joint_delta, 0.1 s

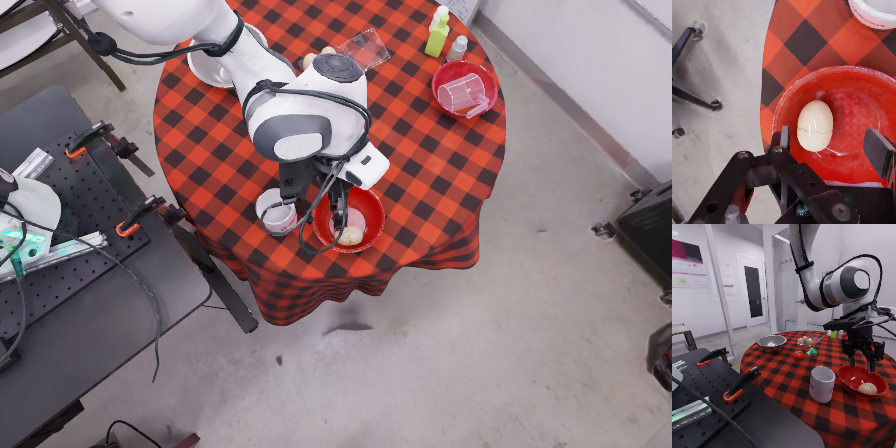R joints -10 45 -22 -114 -5 154 13, 475 -348 113, -18 -24 -95, 53 79 -30, 64. Camera 302 -533 882, 20 21 -96, 77 -63 2

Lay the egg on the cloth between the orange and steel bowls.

R496527500529507495516499
